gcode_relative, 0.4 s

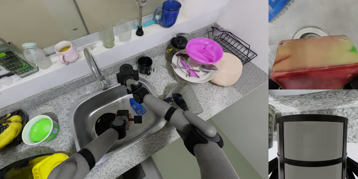R 682 -273 256, 87 -24 -42, 27 96 0, 84. L 445 -131 123, 19 -8 -98, -88 43 -21, 67. Camera 276 -129 833, 42 -20 -89, -45 -89 -1

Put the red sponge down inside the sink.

T1 G91 G1 X9.1 Y-0.2 Z-10.0 A0.0 B0.0 C0.0 S43.7
T2 G91 G1 X-2.4 Y-10.9 Z-20.1 A0.0 B0.0 C0.0 S28.3
